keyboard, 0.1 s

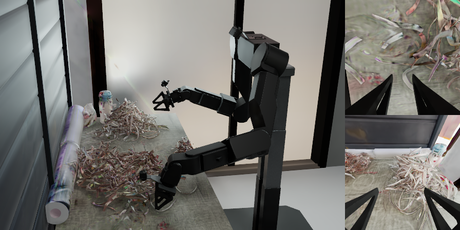R -88 680 2013, -92 37 -9, -11 -1 99, 99. L -52 807 1281, -38 93 -1, -2 0 100, 42. Camera 848, 0 34 94, 100 0 0

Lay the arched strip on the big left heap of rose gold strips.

L> d1 f5 w1 x1
